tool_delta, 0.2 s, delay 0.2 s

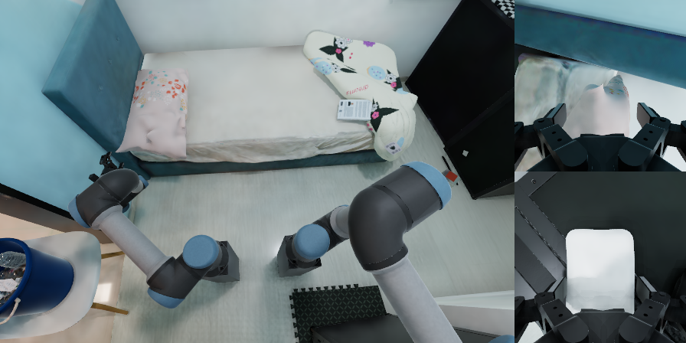R 612 804 -255, 20 97 -13, -54 0 -84, 85. L -819 1134 676, -14 26 96, -29 -93 21, 85. Camera 1231, -1 89 46, 100 1 0

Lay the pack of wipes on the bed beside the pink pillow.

R500499510500500500501 L500500500500500500501
